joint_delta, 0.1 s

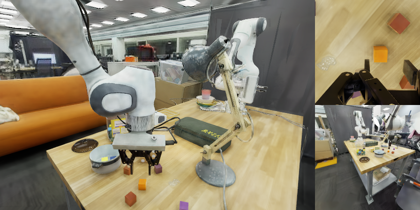R joints -8 29 -15 -127 17 153 -64, 501 -217 69, -1 1 -100, -46 89 1, 55. Camera 143 -477 440, 84 46 -29, 49 -87 1

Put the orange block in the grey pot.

R469562537517521555479499
